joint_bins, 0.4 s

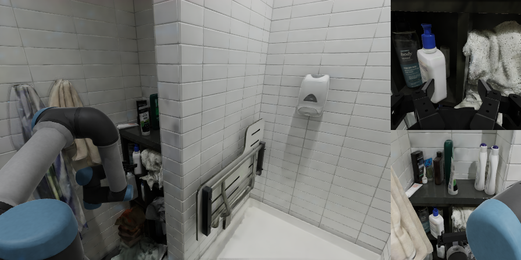R joints -145 -16 94 -239 -123 10, 585 415 -30, 96 1 -27, 2 -100 0, 66. Camera -98 -383 536, 83 45 -34, 48 -88 0

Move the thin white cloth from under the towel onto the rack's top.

121 148 131 105 124 130 198
